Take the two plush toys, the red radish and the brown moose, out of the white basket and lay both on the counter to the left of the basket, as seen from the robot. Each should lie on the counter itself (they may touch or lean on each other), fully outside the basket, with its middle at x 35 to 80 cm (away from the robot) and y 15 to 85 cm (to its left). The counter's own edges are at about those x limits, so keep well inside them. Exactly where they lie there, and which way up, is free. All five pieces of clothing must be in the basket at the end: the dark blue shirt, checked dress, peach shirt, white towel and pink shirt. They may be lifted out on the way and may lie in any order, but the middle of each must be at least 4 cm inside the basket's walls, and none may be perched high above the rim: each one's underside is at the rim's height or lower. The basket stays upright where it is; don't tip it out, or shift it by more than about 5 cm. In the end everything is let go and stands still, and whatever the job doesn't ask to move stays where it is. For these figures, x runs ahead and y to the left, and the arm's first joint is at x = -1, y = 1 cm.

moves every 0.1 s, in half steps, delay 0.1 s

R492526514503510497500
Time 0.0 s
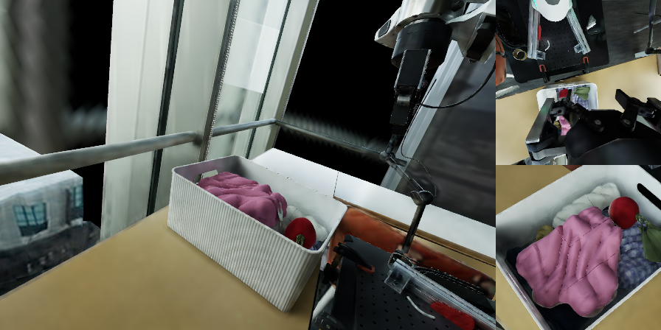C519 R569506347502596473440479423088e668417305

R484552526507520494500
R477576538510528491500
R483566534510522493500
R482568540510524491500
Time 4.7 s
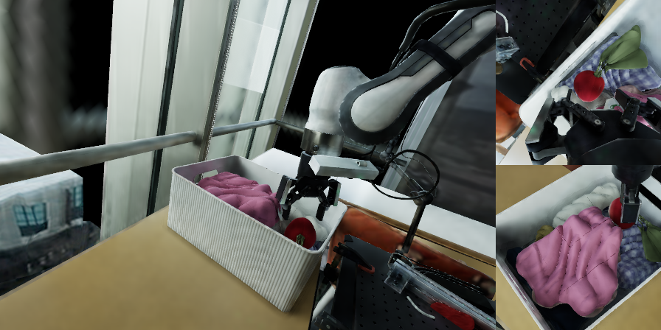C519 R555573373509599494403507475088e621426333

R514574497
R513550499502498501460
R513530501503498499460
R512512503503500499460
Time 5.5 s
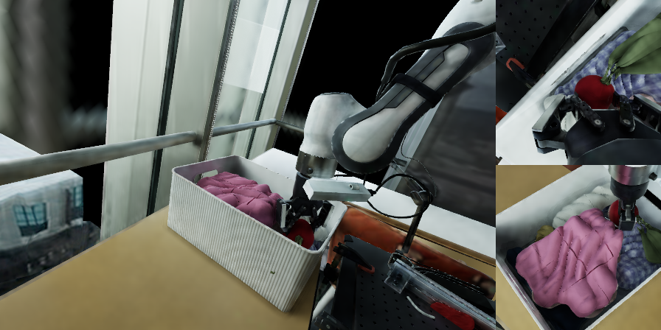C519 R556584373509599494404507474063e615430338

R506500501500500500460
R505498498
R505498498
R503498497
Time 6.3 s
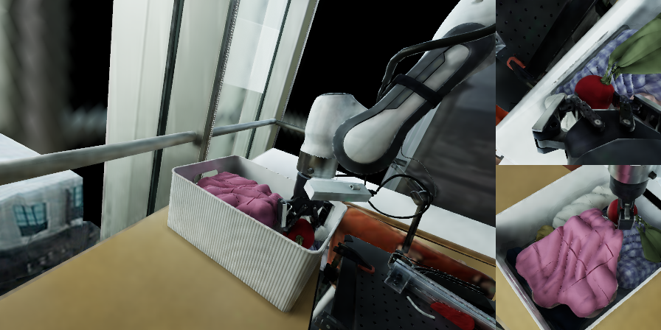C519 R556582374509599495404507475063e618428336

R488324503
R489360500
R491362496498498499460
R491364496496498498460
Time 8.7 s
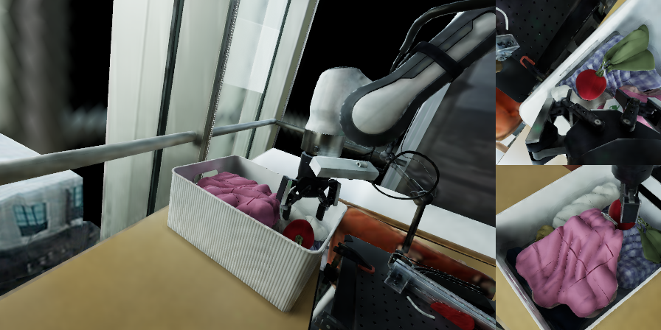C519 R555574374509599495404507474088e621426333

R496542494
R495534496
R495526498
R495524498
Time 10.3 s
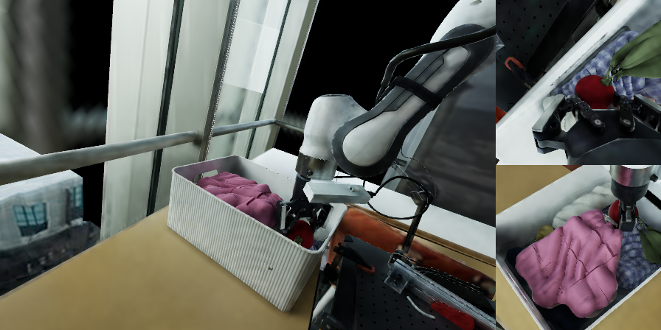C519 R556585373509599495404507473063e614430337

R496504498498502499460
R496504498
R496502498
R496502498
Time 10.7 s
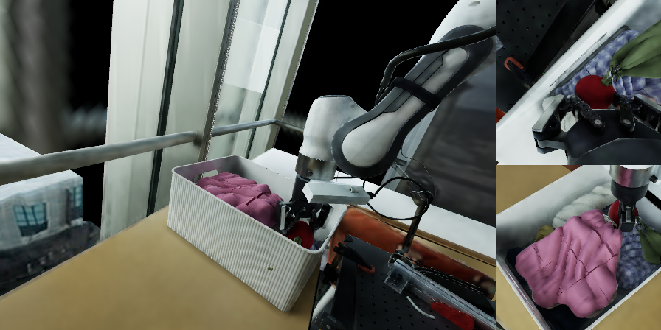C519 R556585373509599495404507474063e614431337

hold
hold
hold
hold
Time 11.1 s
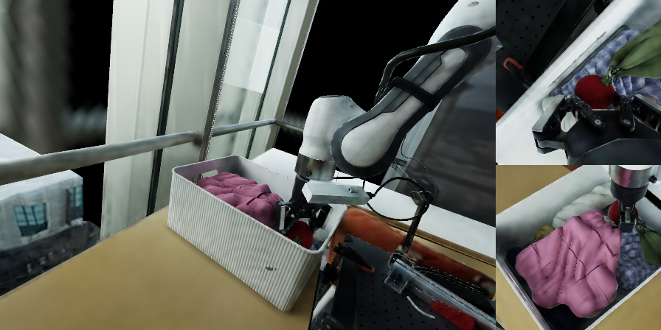C519 R555586373509599494404507475063e614431337

hold
hold
hold
hold
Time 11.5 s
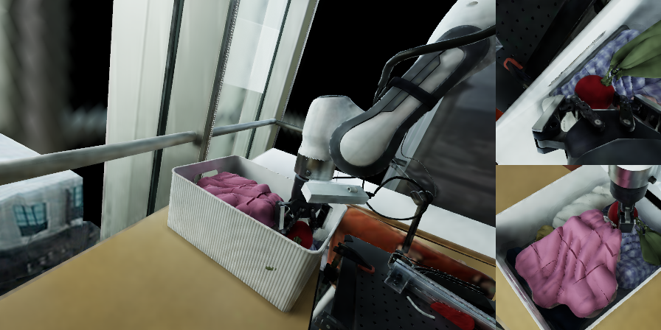C519 R555586373509599494404507475063e614431338

hold
hold
hold
hold
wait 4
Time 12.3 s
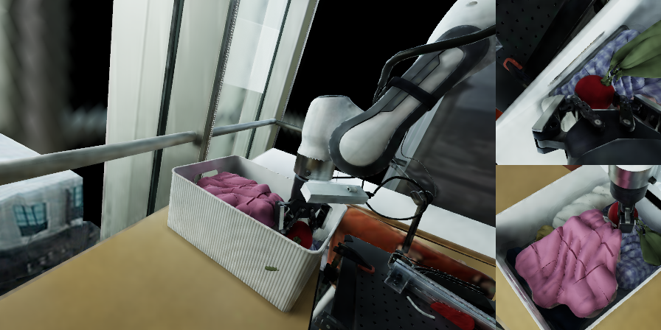C519 R555586373509599494404507475063e613431338

hold
hold
hold
hold
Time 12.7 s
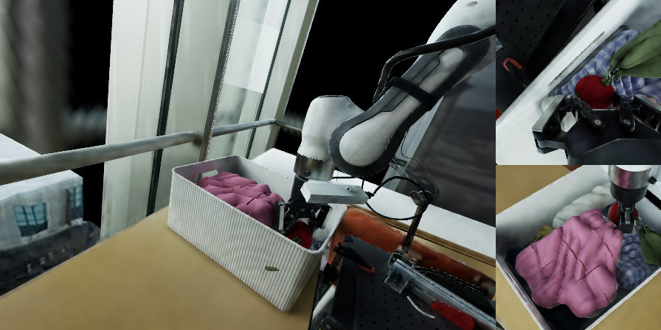C519 R555586373509599494404507475063e613431338

hold
hold
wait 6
R499474502
R497448503
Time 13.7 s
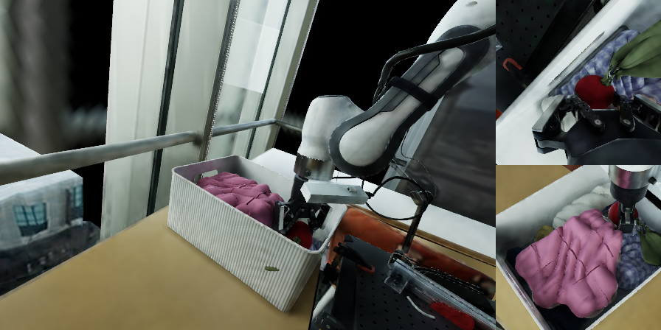C519 R555586373509599494404507474063e614431337

R493410506
R492372509
R491342511
R493328510
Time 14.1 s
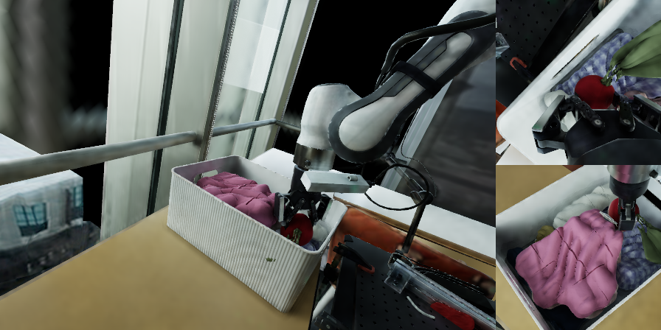C519 R553575373510599493404508474063e618427334

R499326508
R501330507
R507376505
R510422507
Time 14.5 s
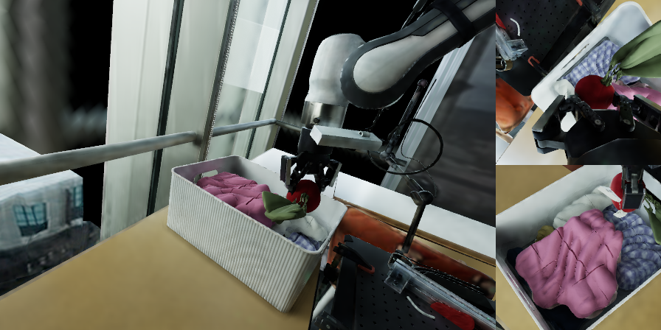C519 R550556374509599493404507473063e627422329

R515462506
R516482507
R515486506
R515486506
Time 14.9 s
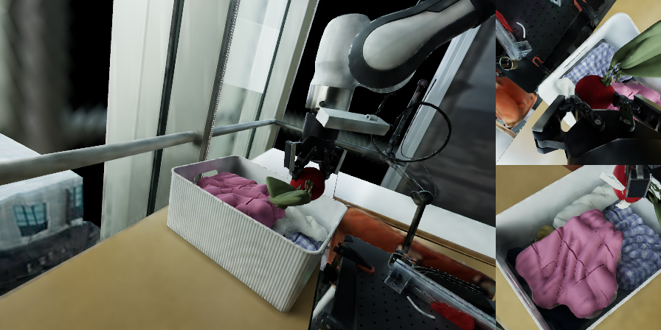C519 R550550374509599493404507473063e631420326

R514486508
R512486507
R509488504
R506492501
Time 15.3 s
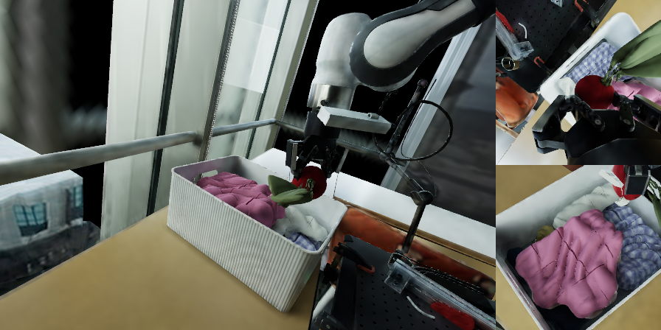C519 R551549375509599493404507474063e632420326

R505498498
R503502497
R503504499
hold
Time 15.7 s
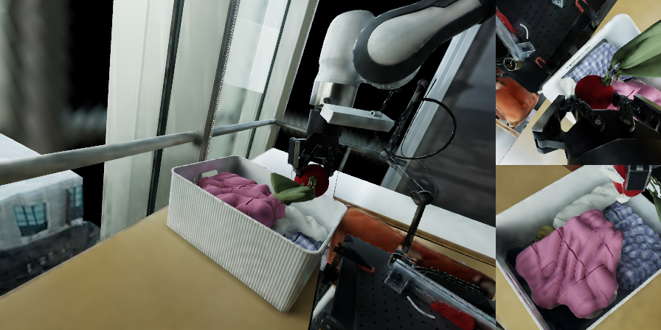C519 R552548375509599493404507474063e633419325

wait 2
R497500503
R497500503
R497500503
R497500503
R482500477504494500490
R464498452506490501490
R451496428509486500490
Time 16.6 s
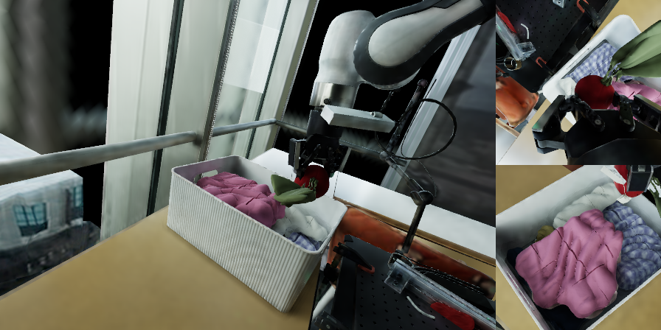C519 R552548373510599494404508473063e633419325

R457496438507490499490
R456494435507490499490
R456494437507490499490
R450492430507488499490
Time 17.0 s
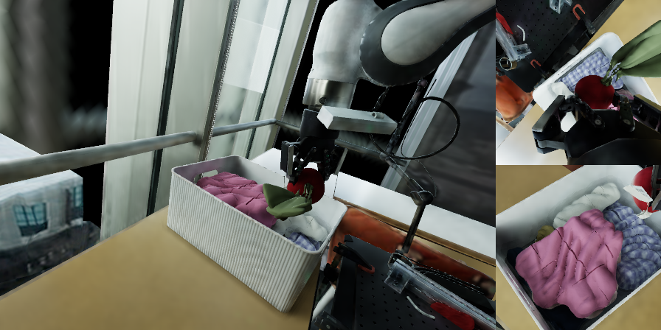C519 R545548362511599499407510465063e631419322

R457494444507492499490
R454494441507490499490
R453494438505490498490
R446496428506488496490
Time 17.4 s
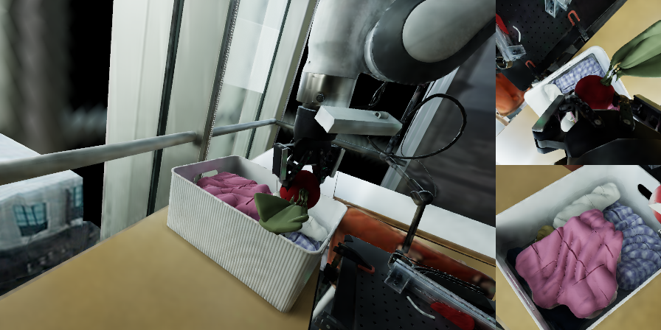C519 R539546352510599503409511459063e630419320

R456498441504492495490
R453502438505490493490
R449504436505490493490
R444504429506488492490
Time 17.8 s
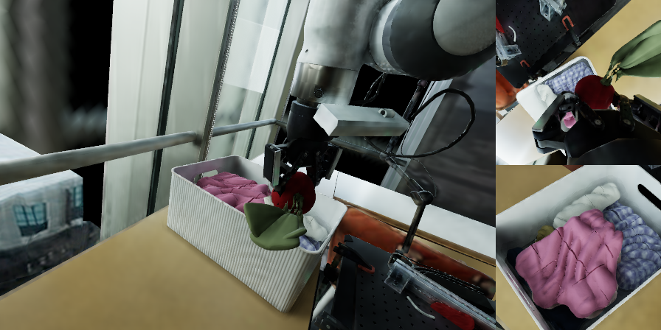C519 R533545342510599508413512453063e628420318

R451504442505492493490
R450512439505490493490
R449520436506488492490
R444526428508486491490
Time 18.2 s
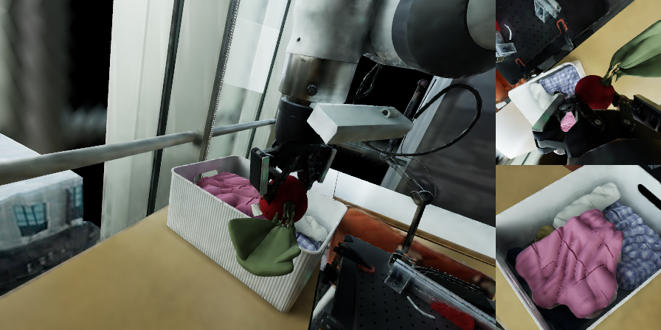C519 R527545332510599512416515447063e624421317

R452526440506490492490
R455546448503492493490
R460564456501496494490
R459582458501496494490
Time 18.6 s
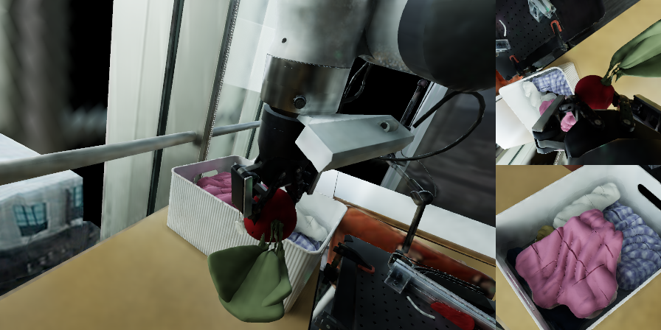C519 R522549324511598516421519442063e618424316

R463570464
R466580472
R471588481
R475600487
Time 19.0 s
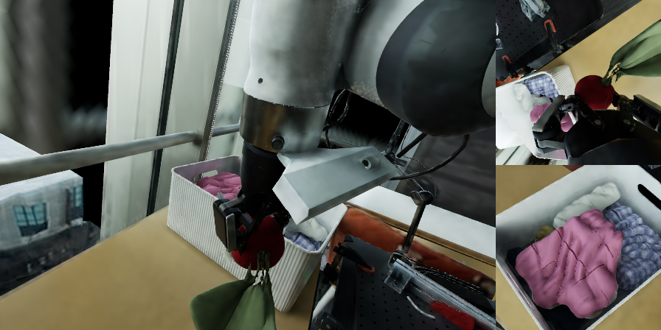C519 R520559320513598517422521441063e611428317

R478584490
R479590493
R478594495
R480598496
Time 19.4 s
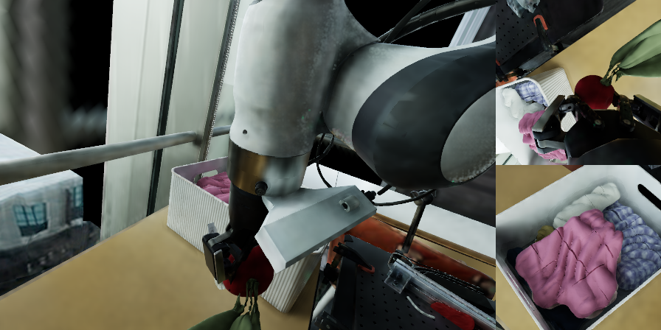C519 R519570319513598517422521441063e604433318

R481586494
R483580495
R481570494
R480564496
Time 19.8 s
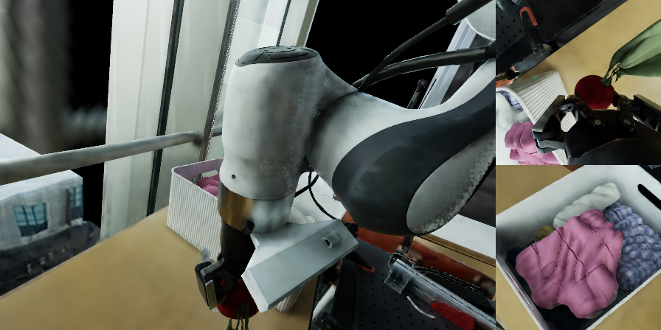C519 R519581319514598517422521441063e599437318

R483558495
R483550495
R483544495
R483540495
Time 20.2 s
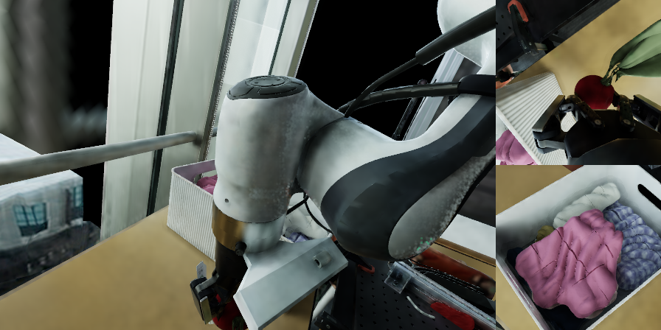C519 R519587319514598516422521441063e595441319

R485536495
R485536495
R486536496
R486532496
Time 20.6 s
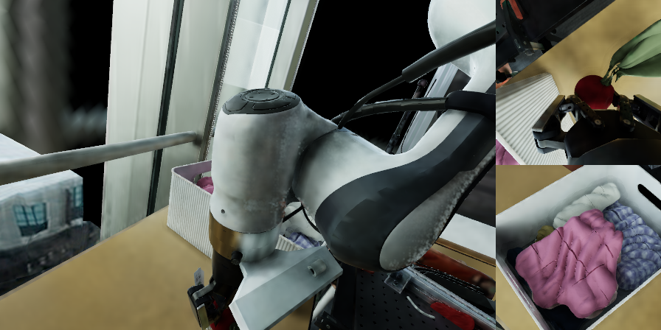C519 R519590319514598516422521441063e594442319

R487526494499504502526
R487522494499504502526
R485518494499504502526
R486518496499504502519
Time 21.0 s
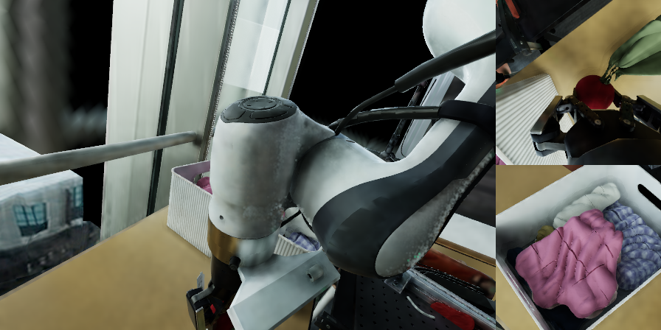C519 R519591319514598516422521441074e593443319

R486518496499502502510
R491518496
R493514497
R496508498
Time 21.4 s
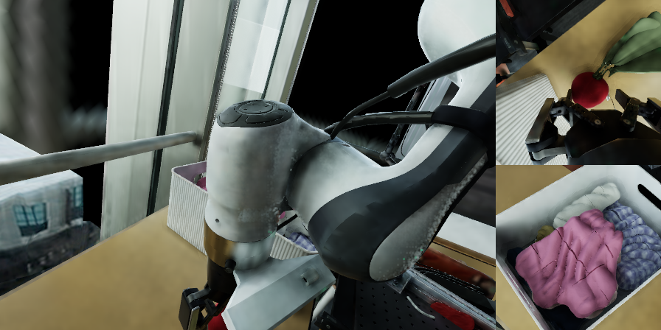C519 R517593319513598516421520442088e592445319

hold
hold
R500496500
R502496501
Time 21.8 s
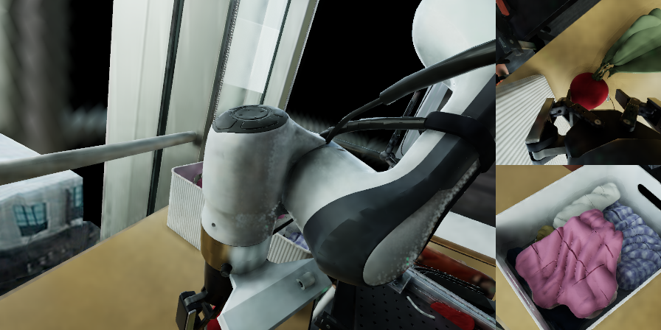C519 R517593319513598516421520442088e591445319

R503496499
R503496499
R503496499
R502496501
R502496501
R502496501
R502496501
R502496501
R502496501
R502496501
R504496502
R504498502
R504498500
R504500500
R504500500
R504454500
R504408500
R506366501498498499500
R511340496496494498500
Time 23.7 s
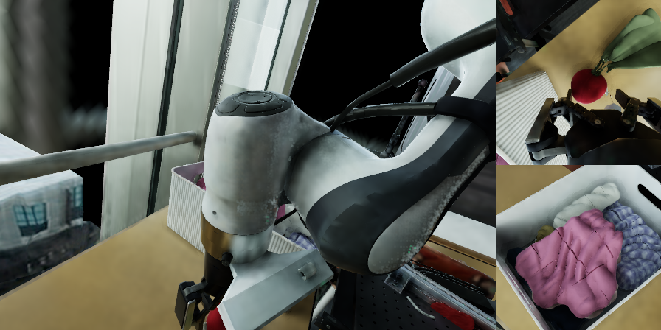C519 R515585320511598517421520442088e596441318

R517334496492492499500
R522338501492490499500
R521358531490488498500
R520374559487486499500
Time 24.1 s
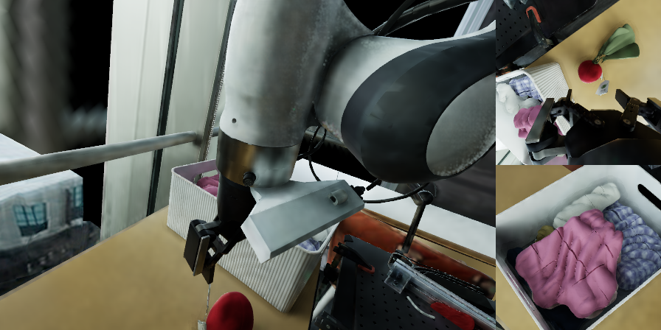C519 R515560321509598517423518439088e607430317

R516416579487486499500
R514452589487486499500
R512480588487486499500
R507498558488490497500
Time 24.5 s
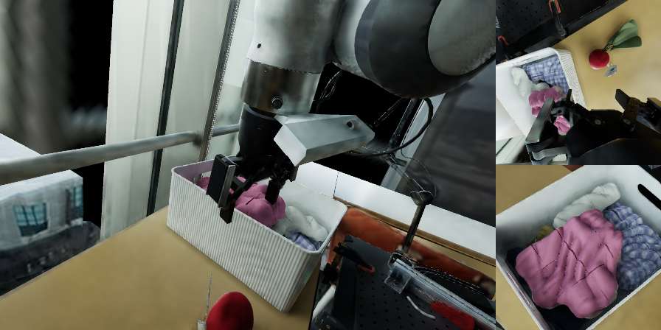C519 R516549335507599515427515433088e615425319

R503504558489490500500
R497506562489490500500
R491508575488490501500
R487506560489492504500
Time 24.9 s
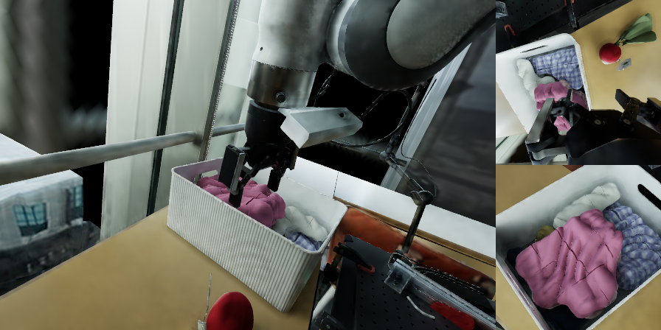C519 R518549344508599513429515431088e616425322

R483508564489492504495
R479510569489490504495
R476512581489490504500
R474514565489492504500
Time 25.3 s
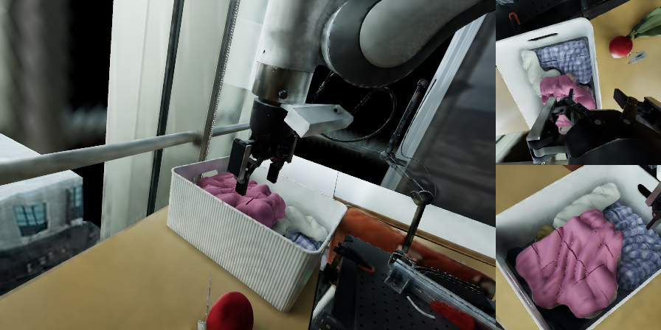C519 R519548356507599511432512428083e617426325

R471516570489492504500
R470518574489490504500
R469518585489490506500
R470518568489492504500
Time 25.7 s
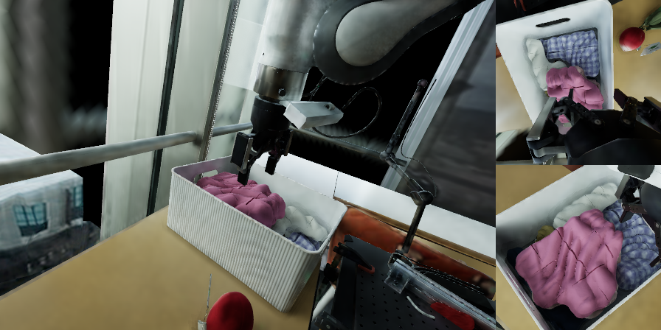C519 R519548365506599509434511425083e616427328

R471518572489492504500
R469518576489490504500
R468518589489488504500
R471518570489492504500
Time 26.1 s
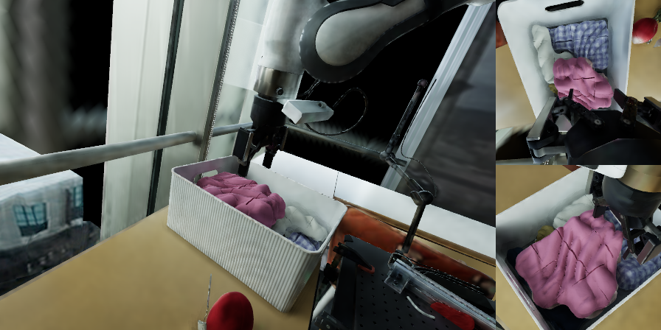C519 R518549378504600507437508422083e614429332

R472520575489492504500
R473520578489490504500
R472518584489490504500
R474516569490492502500
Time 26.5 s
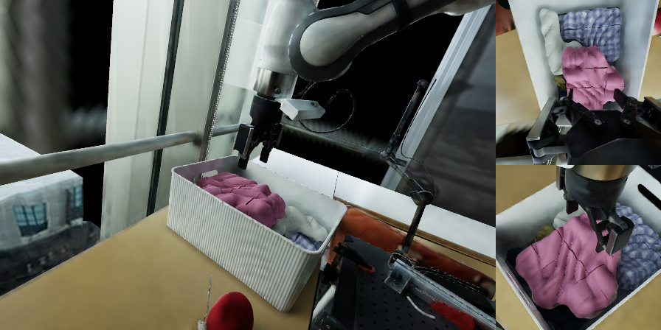C519 R518549389502600506440506420083e613431337

R476516564490492502494
R477516553488492501494
R477516547488494501500
R479516543489494500500
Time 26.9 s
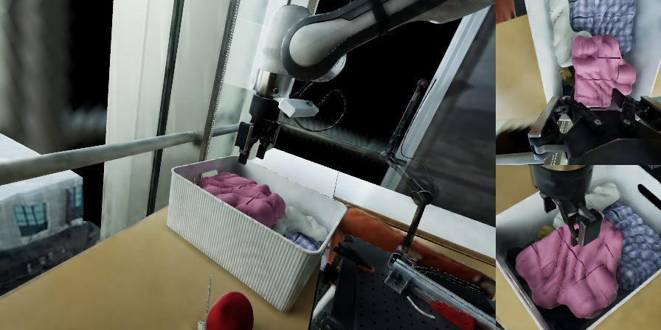C519 R517550398501600504442504418077e611434341

R480516537491496500500
R480514531491496500500
R482514527491496500500
R482514525491496500500
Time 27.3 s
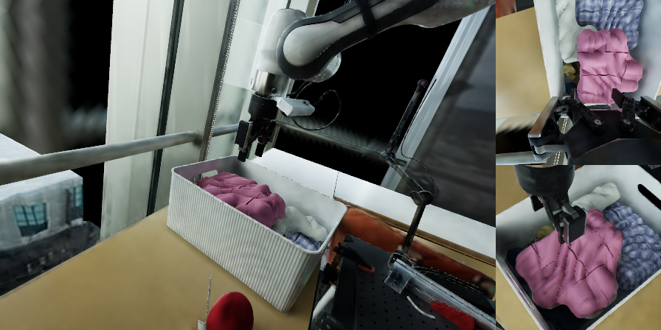C519 R516550403501600504443504418077e610436343

R484514526491496500500
R484514526490496502500
R485514520491496500500
R485514515491498500500
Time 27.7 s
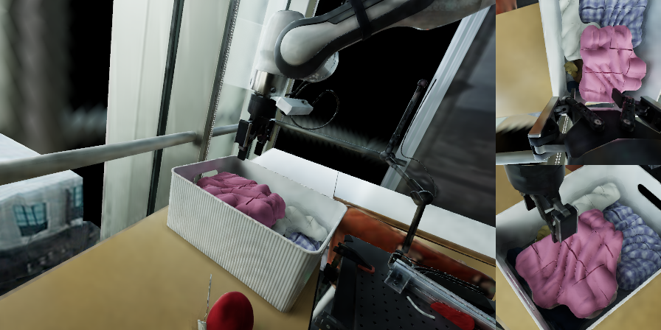C519 R516550405500600503444503417077e609437345

R485514509491498500500
R484512506493498501500
R487512505493498501500
R487512505493498501500
